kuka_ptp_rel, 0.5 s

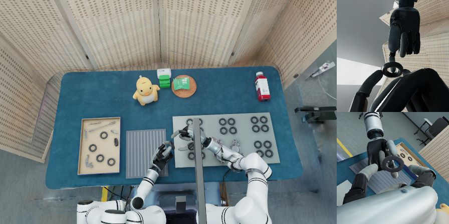R joints 47 -107 -1 -45 -104 88 56, 334 -7 201, -31 88 -35, 71 46 53, 62, tips 24 89 126, 20 140 143, -2 80 88, -16 86 79, -35 85 78. L joints -10 -111 -12 -105 69 52 -62, 323 24 189, 57 -53 63, 66 -17 -73, 35, tips -9 89 121, 6 119 152, 10 74 84, 22 85 73, 39 88 65. Camera 58 49 1342, 36 -2 -93, -4 -100 0

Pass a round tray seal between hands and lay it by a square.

R: PTP_REL {A1 0.52, A2 -3.09, A3 0.42, A4 0.58, A5 0.32, A6 -1.14, A7 -2.28}
R: GRIP(65.3)
L: PTP_REL {A1 -0.03, A2 -0.01, A3 0.02, A4 -0.08, A5 -0.04, A6 0.05, A7 0.06}
L: GRIP(32.2)
